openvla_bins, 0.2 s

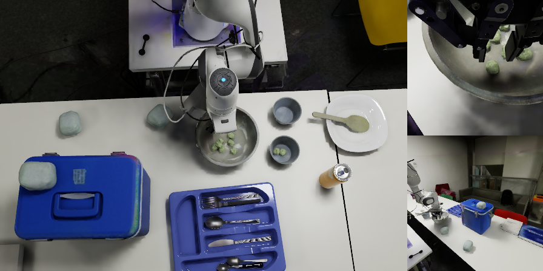R 55 -37 1240, 2 29 96, -59 78 -23, 32. Camera 1248, -1 -28 -96

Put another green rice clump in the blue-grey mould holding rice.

128 131 138 128 128 128 94
